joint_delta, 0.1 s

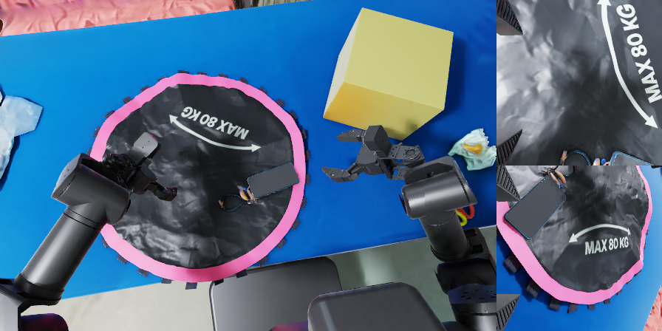R joints -8 -34 5 -137 1 78 60, 452 -163 164, 41 56 -72, 79 -61 -2, 108. L joints -72 74 -72 -109 41 63 -44, 461 329 128, 18 -25 -95, -81 -59 0, 108. Camera 191 143 1004, 29 -8 -95, -16 -99 3

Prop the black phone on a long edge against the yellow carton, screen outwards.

R400455614539490506532500 L500500500500500500500499
